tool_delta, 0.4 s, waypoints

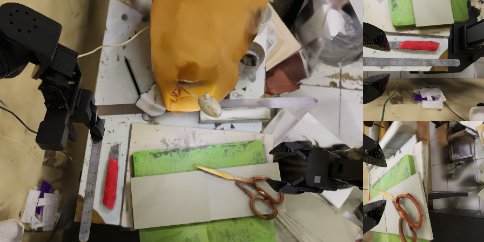R 217 912 96, -66 74 14, -19 2 -98, 61. L -231 877 158, -3 93 -35, -100 0 9, 42. Camera 1001, 0 97 23, 100 0 0

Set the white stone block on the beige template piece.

R451372548493527480501 L500500500500500500501
